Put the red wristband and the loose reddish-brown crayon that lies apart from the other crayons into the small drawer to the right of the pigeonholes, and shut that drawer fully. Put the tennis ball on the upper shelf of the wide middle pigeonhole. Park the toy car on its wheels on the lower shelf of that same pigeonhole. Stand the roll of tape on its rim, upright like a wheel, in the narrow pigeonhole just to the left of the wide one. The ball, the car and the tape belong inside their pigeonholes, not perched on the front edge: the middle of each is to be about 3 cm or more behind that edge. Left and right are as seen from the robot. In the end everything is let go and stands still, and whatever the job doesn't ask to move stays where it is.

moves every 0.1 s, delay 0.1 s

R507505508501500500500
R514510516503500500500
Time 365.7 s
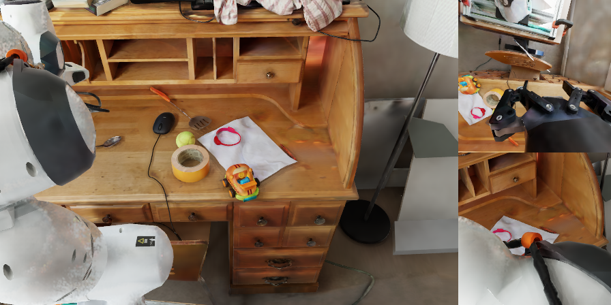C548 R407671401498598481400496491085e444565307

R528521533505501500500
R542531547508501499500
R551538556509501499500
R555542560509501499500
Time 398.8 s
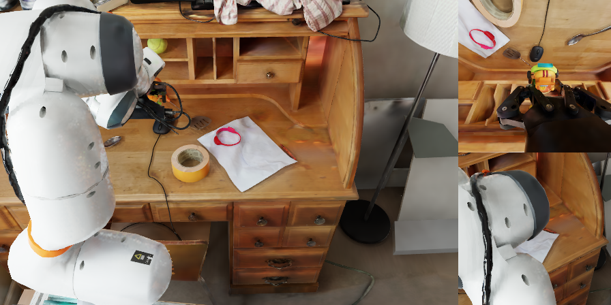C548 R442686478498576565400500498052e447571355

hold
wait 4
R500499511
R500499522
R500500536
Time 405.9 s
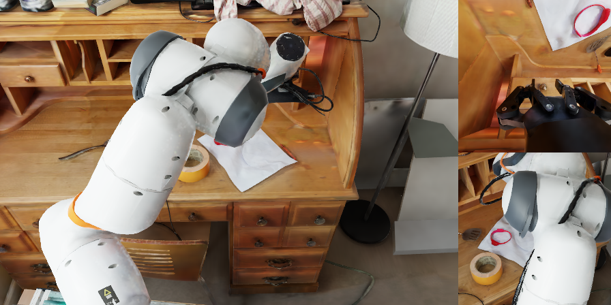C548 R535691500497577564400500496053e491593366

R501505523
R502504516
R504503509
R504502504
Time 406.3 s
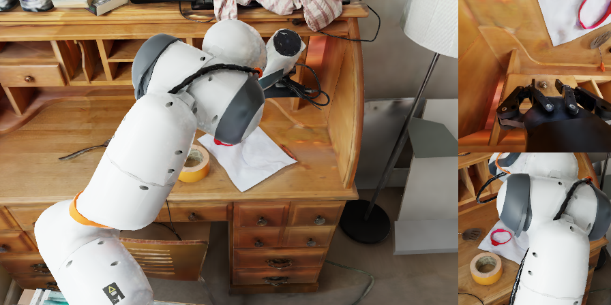C548 R534692506497577564400500496053e490597370

R504501501
R503501500500503500460
R502501500500502500460
R501501500500501500460
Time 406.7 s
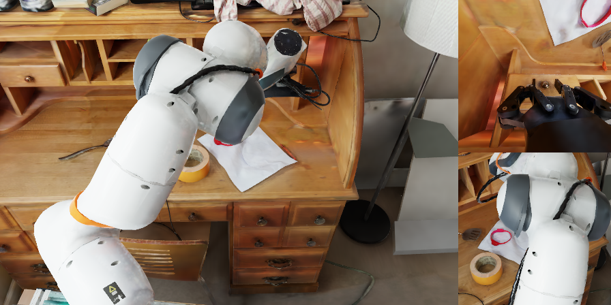C548 R535692506498577564400500497046e490598371

R501501500500501500460
R501500500500501500469
R501500500500501499477
R501500500500501499477
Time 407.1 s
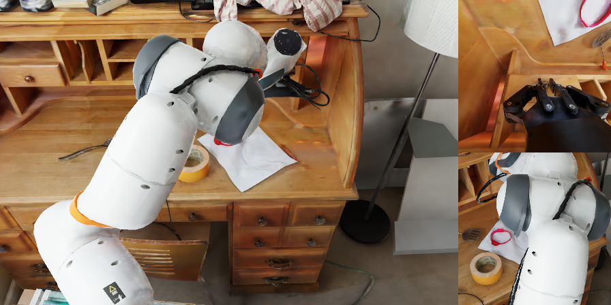C548 R535692506498577564400499497023e490598371

R501500500500501499477
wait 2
R501500490
R501500480
R501500464
R502500448
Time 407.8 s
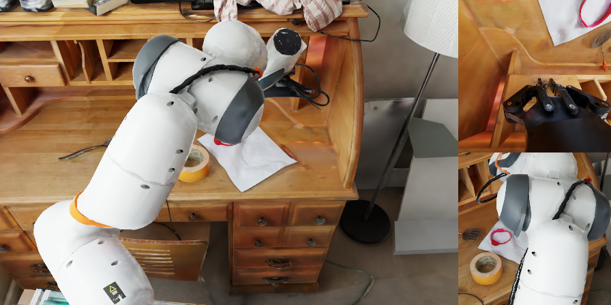C548 R535692506498577564400499497023e490597370

R502500437
R502500431
R502500437
R502500444
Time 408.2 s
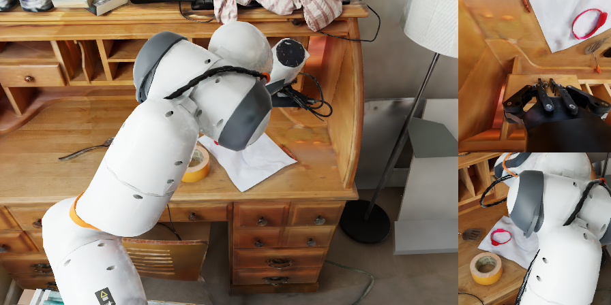C548 R535692495497576565400499497023e492592363

R502500455
R501500463
R501499469
R501499472
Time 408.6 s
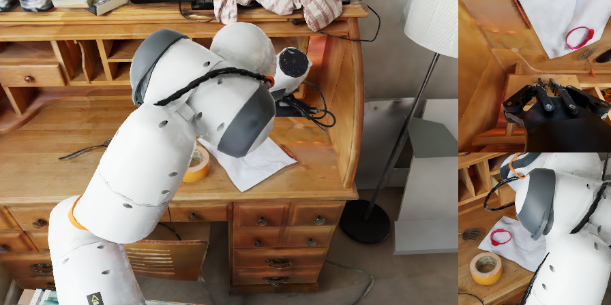C548 R535692486497577564400498497023e493588357

R501499474
R501499476
R501499479
R501499481
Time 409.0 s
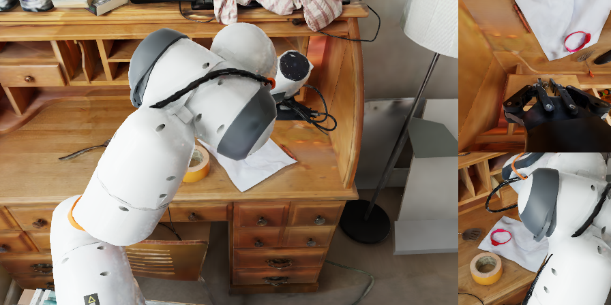C548 R535692483497577564400498497023e493587355

R501499483
R501499484
R501499485
R501499485
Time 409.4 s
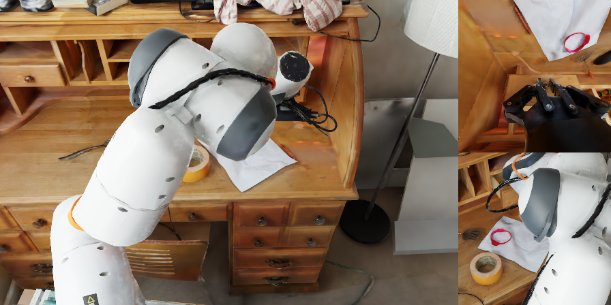C548 R535692482497577564400498497023e493586354

R501499487
R501499490
R501499495
R501500495
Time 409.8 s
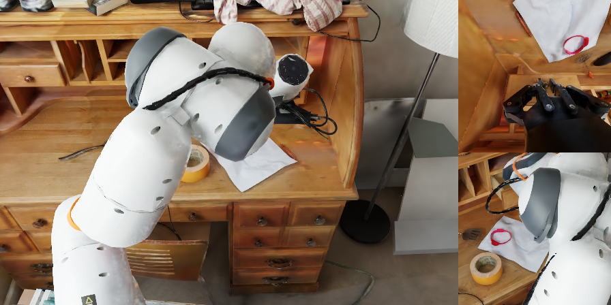C548 R535692479498576564400499498023e492585353

R501500495
R501500495
R501500495
R501499495500499500521
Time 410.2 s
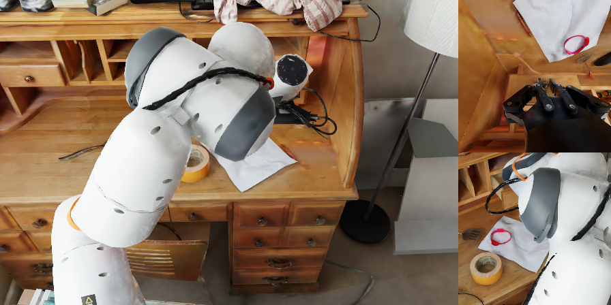C548 R535692479499576565400500499023e492585353

R501499495500499500521
R501499495500499500521
R499498499500499500514
R496495494500499501505
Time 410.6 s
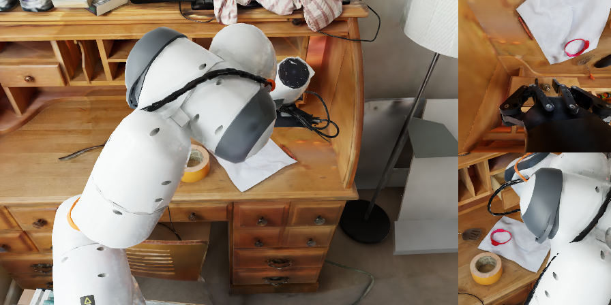C548 R537693477500577564400500499042e492585351

R494494486
R500504478496494500500
R507515474492489498500
R514530480486482496491
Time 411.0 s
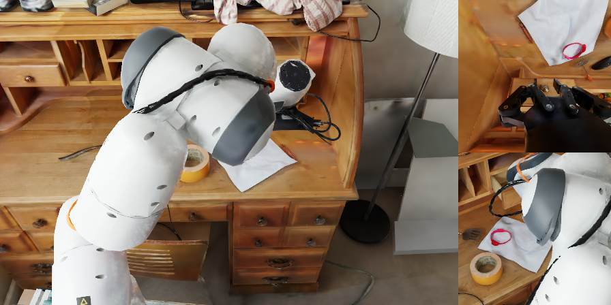C548 R537693472499578563400501497044e492583349

R520541488481477495491
R524548496478475494487
R527551505477475494494
R528555509477475495490
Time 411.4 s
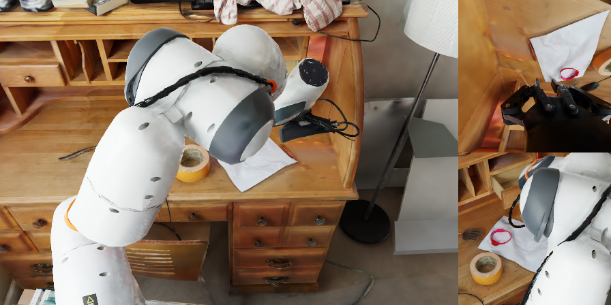C548 R542703464492588546404505474031e493585352

R530558510477476495495
R528552510481481496494
R525545510485485496500
R518532509490490497500
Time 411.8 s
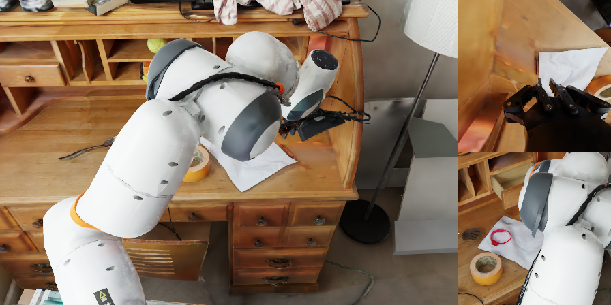C548 R548715463488596525412502452023e497595361

R512522508493494498500
R508515507495496499500
R506511505496497499500
R505511504497497499500
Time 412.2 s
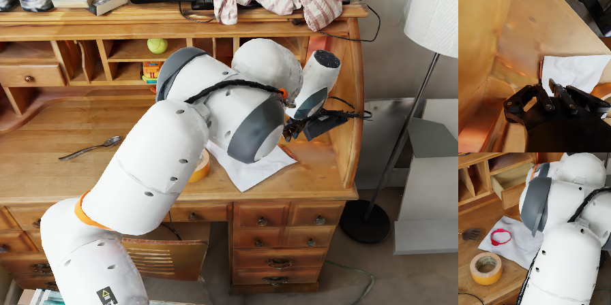C548 R550719465488597520415500447022e499600365

R505512503497498499500
R504511504497498499500
R503508504
R500500500500500500500
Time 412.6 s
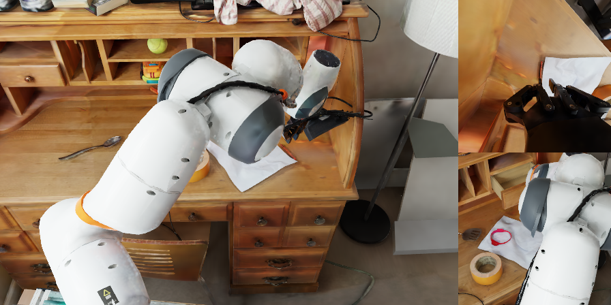C548 R551721464488598518416500446022e499601366

hold
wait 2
R500500501500503500500
R500500500500507499500
R500502501499514499500
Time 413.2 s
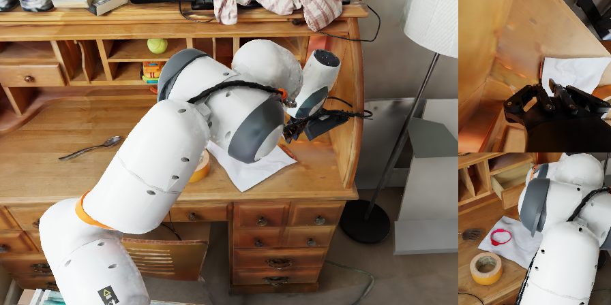C548 R551721464488598517416499446022e498601366

R500504501499520499500
R501511503500522498500
R501518504501522498500
R501521504501519499500
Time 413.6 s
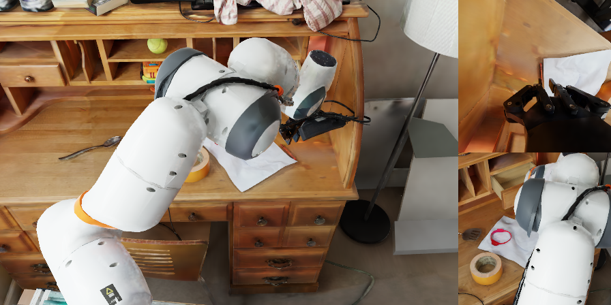C548 R551723464492598516408499460022e497602368

R501522504502516499500
R501515503502512500500
R501507503503508500500
R501501503503506500500
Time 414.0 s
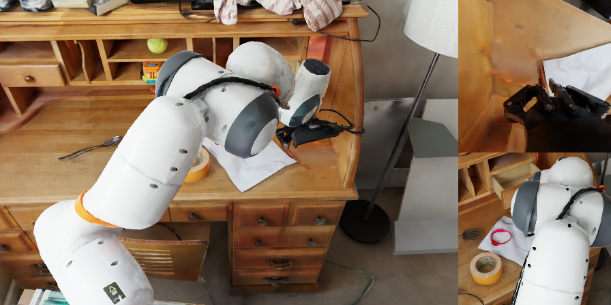C548 R552729464494599516404499471022e497604371

R501497504503505500500
R500497503503505500500
R500497504503504500500
R499498502502503500500
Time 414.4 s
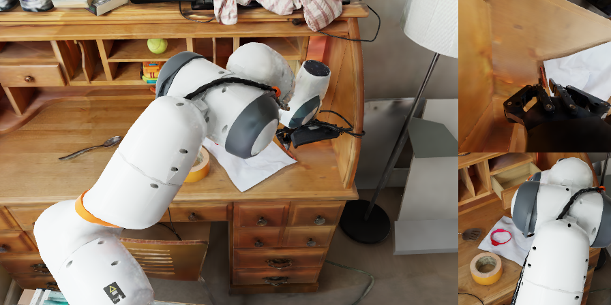C548 R552729465495598517404499474022e497605371

R498499500
R498499498
R498500498
R498499497
